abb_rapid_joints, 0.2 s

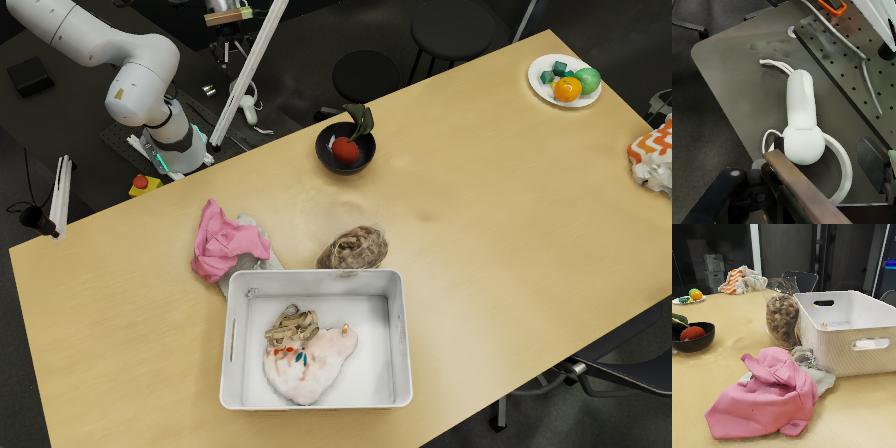R joints 27 -49 94 -148 25 113 -63, -50 300 39, 53 -31 -79, -48 -87 2, 57. Camera 900 -280 1104, -30 33 -90, 74 68 0
MoveAbsJ [26.8,-48.8,94.0,-147.8,25.0,112.8,-62.5], vmax, fine, tool0;
g_MoveTo 57.5;

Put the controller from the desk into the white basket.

MoveAbsJ [24.8,-48.7,97.5,-150.3,26.3,116.6,-62.3], vmax, fine, tool0;
g_MoveTo 58.3;
